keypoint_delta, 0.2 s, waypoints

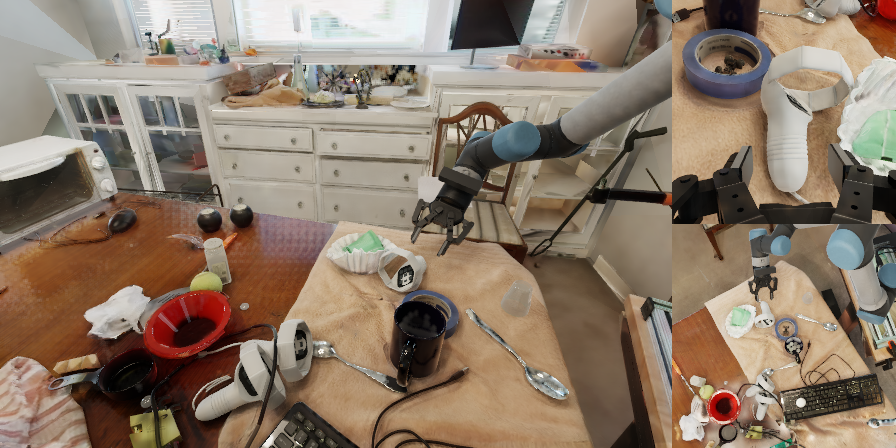R 211 432 619, -53 63 -57, -82 -20 54, 56. Camera 502, 0 52 85, 100 1 0

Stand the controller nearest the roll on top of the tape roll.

R507510505502498496495496501
